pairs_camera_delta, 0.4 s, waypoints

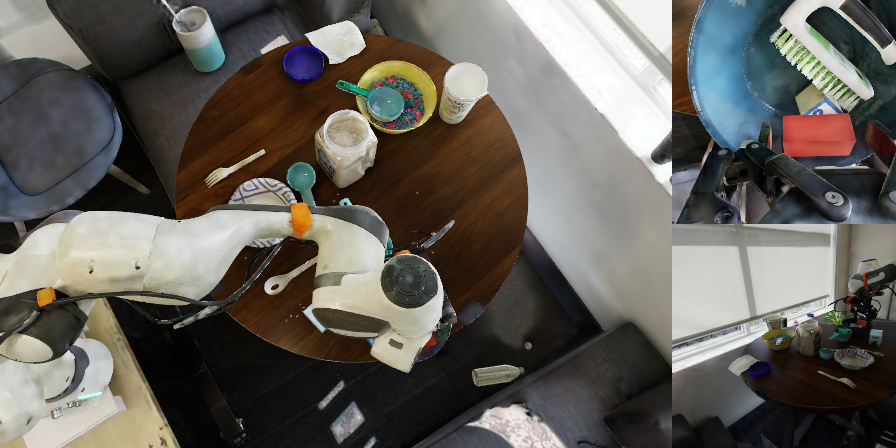R 149 208 891, 17 39 90, 93 -36 -2, 85. Camera 968, 0 -29 -96

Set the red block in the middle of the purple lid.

position x=-1 y=-1 z=+0 rotation rx=+0.0 ry=-0.2 rz=-0.1 grip=-4
